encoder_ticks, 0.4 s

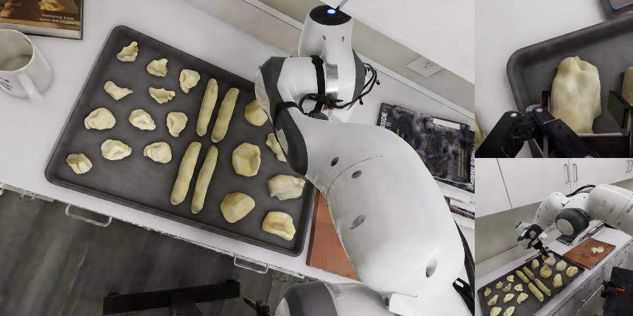R joints -1 63 -16 -64 -9 113 -58, 674 -233 37, -28 -35 -90, -78 63 0, 65. Camera 449 200 724, 19 -32 -93, -7 -95 32
2032,2766,1861,1318,1943,3332,1386,65

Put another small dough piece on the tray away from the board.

2060,2619,1830,1148,1963,3379,1482,65
